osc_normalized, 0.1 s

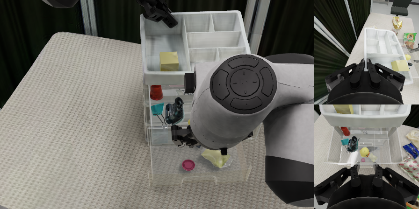R 350 22 151, 43 12 -90, 29 -96 2, 45. L 593 147 231, 18 -58 -79, -96 -28 0, 5. Camera -130 0 769, 65 16 -74, 23 -97 0

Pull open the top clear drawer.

[-0.001, 0.004, 0.000, 0.000, 0.000, 0.000, 0.11, 0.000, 0.000, 0.000, 0.000, 0.000, 0.000, 1.00]
